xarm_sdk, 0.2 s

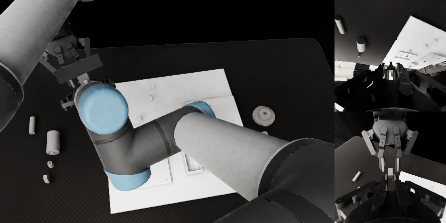R 572 191 145, 61 35 -71, 50 -87 0, 11. L 611 213 145, -62 -35 -70, 49 -87 0, 31. Camera 153 -8 760, 50 0 -87, -1 -100 0
right.set_servo_cartesian([571.6, 190.6, 144.8, -179.8, -44.9, 29.7])
right.set_gripper_position(114)
left.set_servo_cartesian([611.3, 213.5, 145.1, 180.0, 45.5, 29.6])
left.set_gripper_position(306)

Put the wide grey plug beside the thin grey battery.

right.set_servo_cartesian([571.7, 190.6, 144.9, -179.7, -44.9, 29.6])
right.set_gripper_position(5)
left.set_servo_cartesian([611.4, 213.5, 146.9, 179.9, 45.4, 29.4])
left.set_gripper_position(276)
